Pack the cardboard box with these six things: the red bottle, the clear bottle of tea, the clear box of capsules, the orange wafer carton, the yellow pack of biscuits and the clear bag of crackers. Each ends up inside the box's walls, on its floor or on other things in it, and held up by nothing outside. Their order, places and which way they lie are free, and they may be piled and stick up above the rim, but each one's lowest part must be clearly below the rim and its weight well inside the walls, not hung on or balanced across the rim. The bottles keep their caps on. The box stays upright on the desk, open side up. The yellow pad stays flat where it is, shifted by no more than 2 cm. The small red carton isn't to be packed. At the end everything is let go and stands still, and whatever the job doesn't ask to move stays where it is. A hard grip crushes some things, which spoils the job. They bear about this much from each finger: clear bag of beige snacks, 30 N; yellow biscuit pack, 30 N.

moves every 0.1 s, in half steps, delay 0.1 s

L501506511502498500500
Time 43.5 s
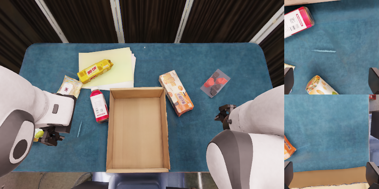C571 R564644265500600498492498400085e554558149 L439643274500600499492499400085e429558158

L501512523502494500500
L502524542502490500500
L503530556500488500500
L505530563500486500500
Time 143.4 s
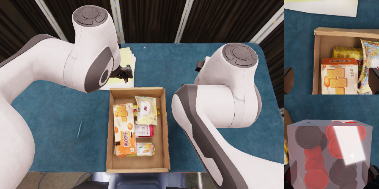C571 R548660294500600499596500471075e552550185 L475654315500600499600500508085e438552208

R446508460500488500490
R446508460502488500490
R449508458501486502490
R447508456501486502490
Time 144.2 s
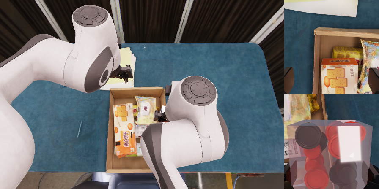C571 R527664277501600499600499491075e550551171 L475654315500600499600500508085e438552208

R447508458501488502490
R452508461501488502490
R458506469500490502490
R467504475500492502490
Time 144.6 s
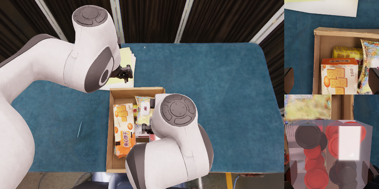C571 R517667268501600500600499500075e551552166 L475654315500600499600500508085e438552208

R481500487
R482500489502496500490
R481500487
R479502485500496502490
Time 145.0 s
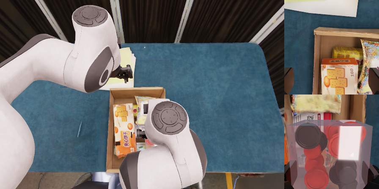C571 R514667266501600500600499503075e551552165 L475654315500600499600500508085e438552208

R484500490
R487500493500496502490
R484500490
R484500490500496502490
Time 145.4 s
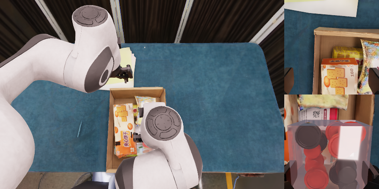C571 R511668263501600500600499505075e551553164 L475654315500600499600500508085e438552208

R485500492
R491498496
R494498499
R496498499
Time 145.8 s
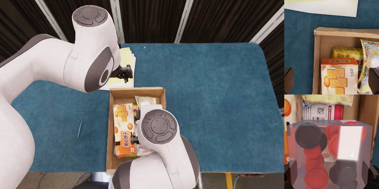C571 R510668262500600499600500506075e552553164 L475654315500600499600500508085e438552208

R496498499
R496498499
R496498501
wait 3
R500512500
R500526500
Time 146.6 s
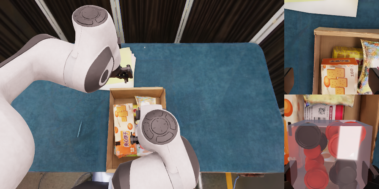C571 R509668262500600500600500506075e551552165 L475654315500600499600500508085e438552208

R500546500
R498552501
R498546501
R500524502
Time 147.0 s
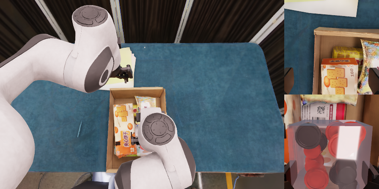C571 R509678262499600499600501507075e550551170 L475654315500600499600500508085e438552208

R501516502
R501518502
R502526500
R501522502
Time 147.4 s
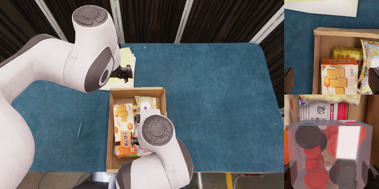C571 R509682262499600499600501507075e550551174 L475654315500600499600500508085e438552208

R501514502
R501514502
R502516500
R501518502
